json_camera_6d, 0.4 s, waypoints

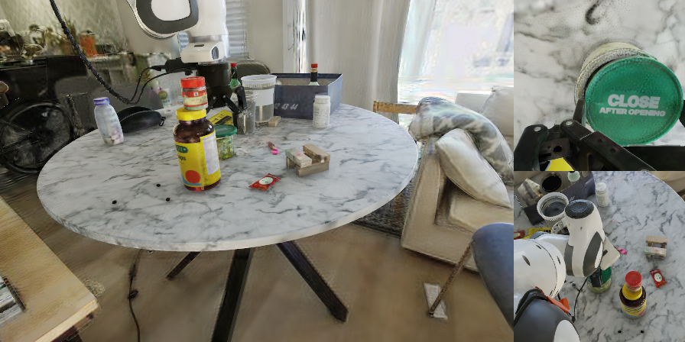R -91 -98 689, 6 90 44, 85 -28 45, 88. Camera 280, -6 -89 -45
{"arm": {"position": [-0.091, -0.098, 0.689], "rotation": [-0.524, -0.346, 0.778, 0.849, -0.279, 0.448], "gripper": 0.088}}

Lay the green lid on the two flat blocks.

{"arm": {"position": [-0.093, -0.098, 0.692], "rotation": [-0.520, -0.350, 0.779, 0.852, -0.273, 0.446], "gripper": 0.088}}
